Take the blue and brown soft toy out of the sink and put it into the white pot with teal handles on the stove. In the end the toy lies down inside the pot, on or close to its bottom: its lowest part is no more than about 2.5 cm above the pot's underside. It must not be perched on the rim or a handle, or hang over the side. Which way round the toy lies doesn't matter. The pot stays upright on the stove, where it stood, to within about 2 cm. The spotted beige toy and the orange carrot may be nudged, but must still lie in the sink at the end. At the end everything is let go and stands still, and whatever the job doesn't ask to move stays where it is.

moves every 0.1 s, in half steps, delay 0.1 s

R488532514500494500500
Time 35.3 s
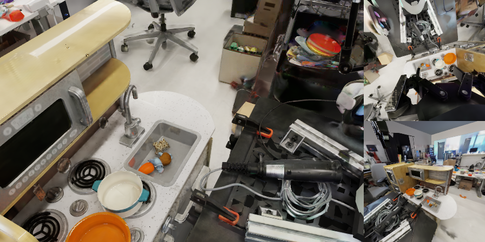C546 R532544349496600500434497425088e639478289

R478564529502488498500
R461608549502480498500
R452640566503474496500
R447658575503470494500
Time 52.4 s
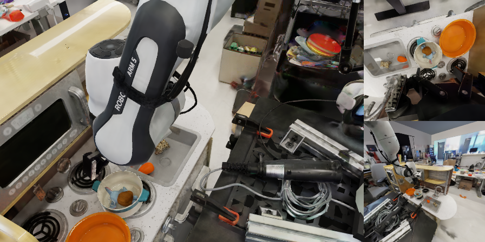C546 R459653351485599502438493422088e537502327

R507486495
R503490496
R502494498
hold
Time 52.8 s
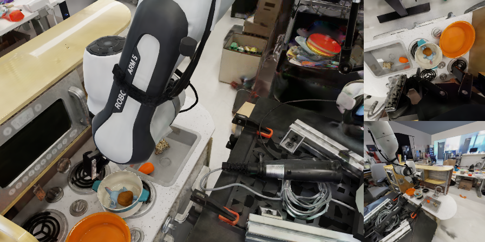C546 R460651350487599502437493423088e538501326

R500504502
R500504502
R498504502
R496504501
R496504501
R496504501
R496504501
R496504501
R496504501
R496504501
R496504501
R496504501
R496504501
R496502501
R496502501
R496500501
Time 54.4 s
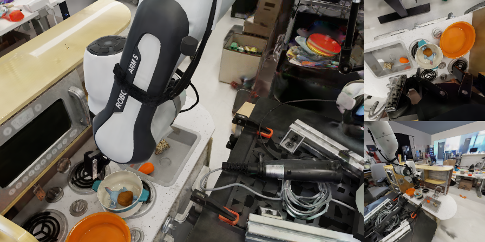C546 R460651350487599503437494423088e538500326

hold
hold
hold
hold
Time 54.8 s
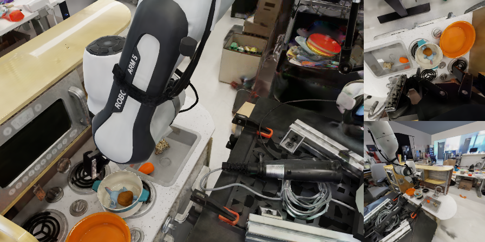C546 R460651350487599503437494423088e538501326

done
